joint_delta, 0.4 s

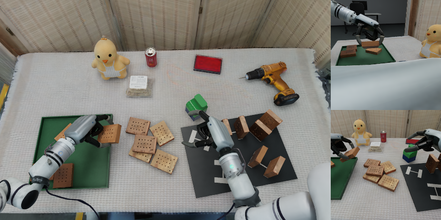R joints 58 -86 -3 -104 -37 83 21, 446 -94 190, 26 96 -13, 96 -27 1, 91, tips -23 73 143, -26 152 150, -37 81 95, -41 87 70, -53 92 57. L joints -52 -72 2 -83 67 46 -27, 455 182 141, -8 -78 -62, 99 -11 1, 64, tips 0 83 134, 14 139 149, 23 82 97, 37 84 82, 59 86 88. Camera 197 -27 902, 41 1 -91, -3 -100 -2

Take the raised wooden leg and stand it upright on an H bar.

R555420566524563513443505t500500500i500500500 L451479475513519467447456t500500500
